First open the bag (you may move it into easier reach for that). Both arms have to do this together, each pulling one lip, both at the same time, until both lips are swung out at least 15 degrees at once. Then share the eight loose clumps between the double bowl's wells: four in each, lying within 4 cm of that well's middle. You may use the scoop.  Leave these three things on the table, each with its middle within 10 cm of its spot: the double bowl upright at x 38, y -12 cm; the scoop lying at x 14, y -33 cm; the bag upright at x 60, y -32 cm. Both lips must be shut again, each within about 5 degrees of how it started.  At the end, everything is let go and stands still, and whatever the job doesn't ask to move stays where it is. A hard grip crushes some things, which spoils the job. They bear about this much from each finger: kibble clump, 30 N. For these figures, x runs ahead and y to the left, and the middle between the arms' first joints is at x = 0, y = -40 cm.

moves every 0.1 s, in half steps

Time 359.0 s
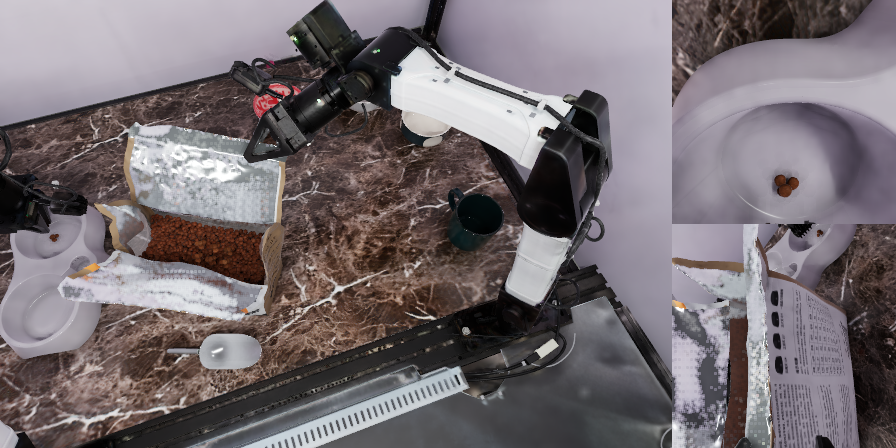C565 R470635342420552469514566574031 L367685334505600499511499401017

L506490498
L506488498
L506486498
L506486498
L506486498
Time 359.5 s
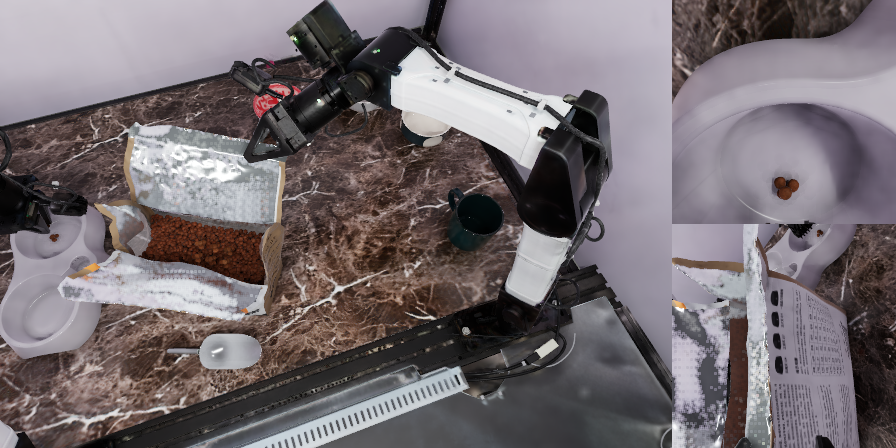C565 R470635342420552469514566574031 L367685334505600499510499401017

L506486498
L505486497
L503488498
L500488500
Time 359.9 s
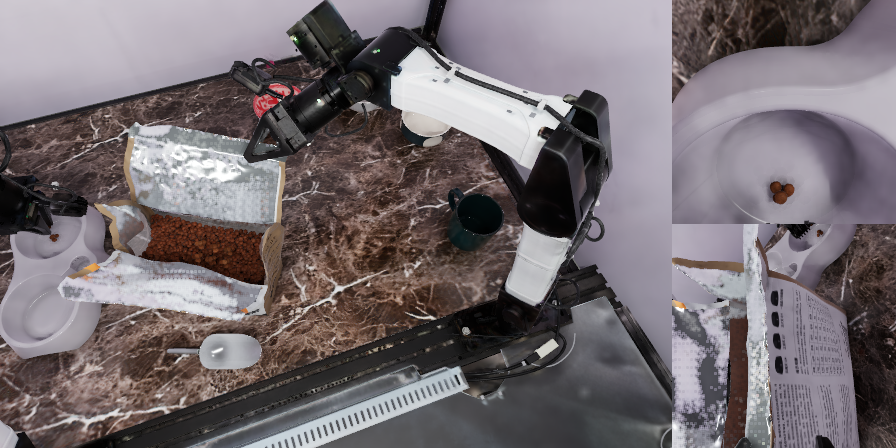C565 R470635342420552469514566574031 L367685334507600498510497401017

L500488503
L500490503
L498494501
L500496500
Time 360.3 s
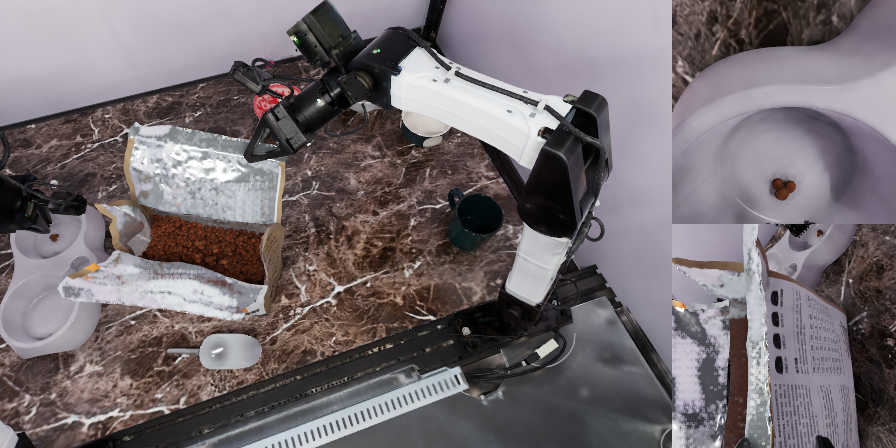C565 R470635342420552469514566574031 L367684334507600499510498400017

L500496500
hold
hold
hold
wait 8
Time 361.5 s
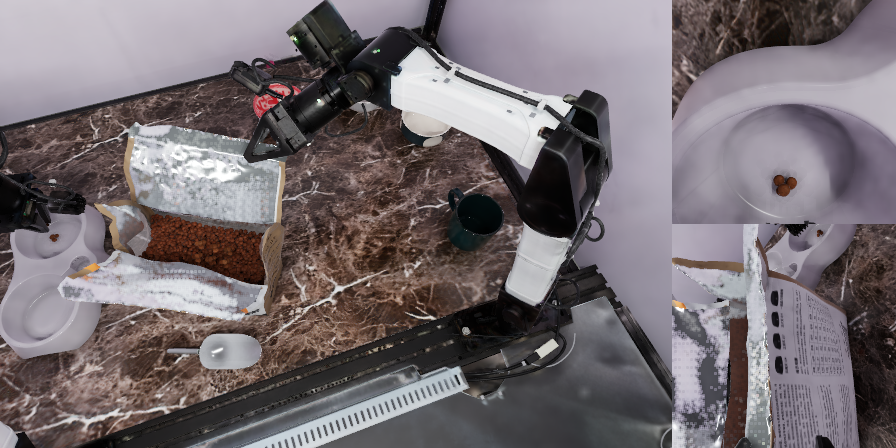C565 R470635342420552469514566574031 L367683334507600499510499400017

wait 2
L509518496
L520532493
L526544492
L530546498
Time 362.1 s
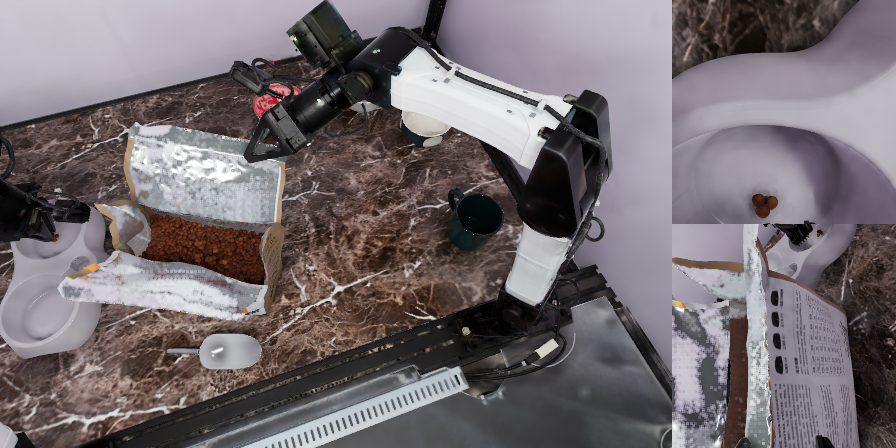C565 R470635342420552469514566574031 L369688331508600496510496401017

L524548510507500503500
L515550518507500503500
L505542521508500501500
L502536520507500503500
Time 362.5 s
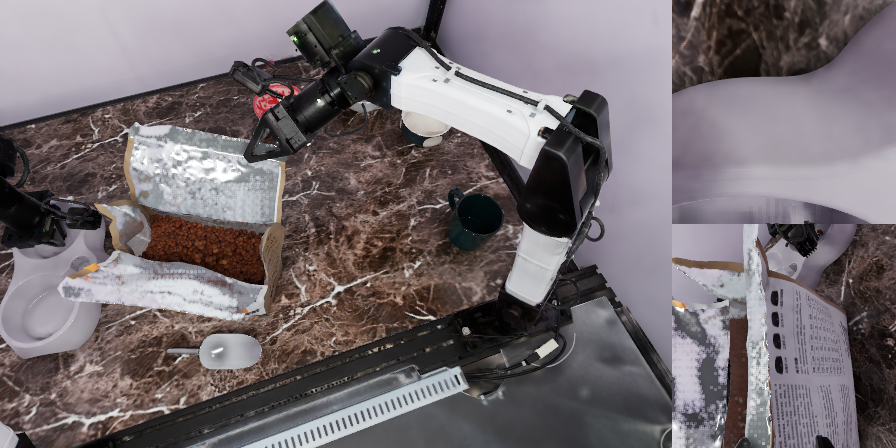C565 R470635342420552469514566574031 L370693331507600499510498401017

L504532512
L506526508
L506522505
L505522504
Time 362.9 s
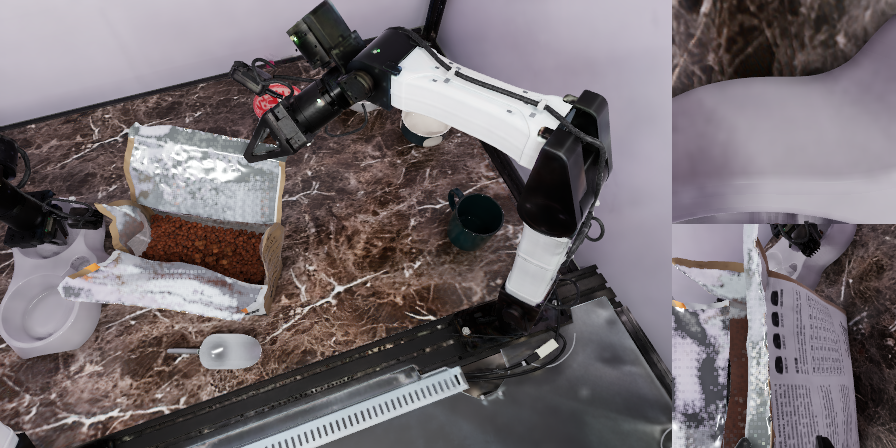C565 R470635342420552469514566574031 L370694332507600501510500401017

L507520503497500500514
L507522500497500500511
L507520500497500500508
L506520498
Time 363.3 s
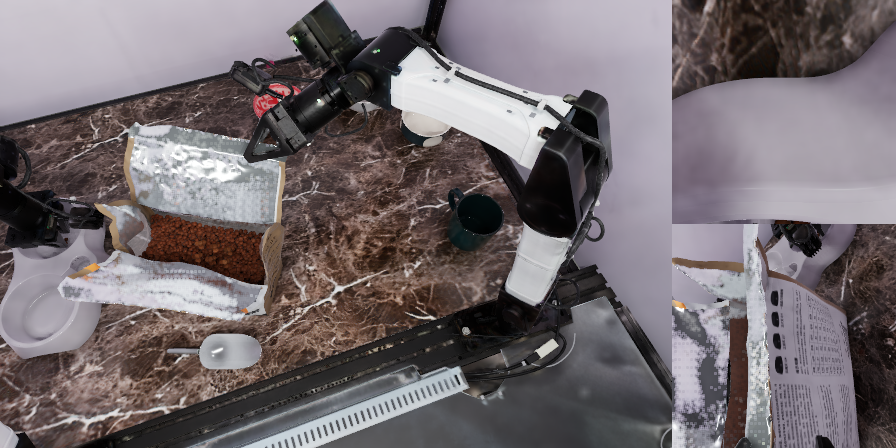C565 R470635342420552469514566574031 L370695333507600501511501401028

L506516498
L503514498
L500496497
L499478498
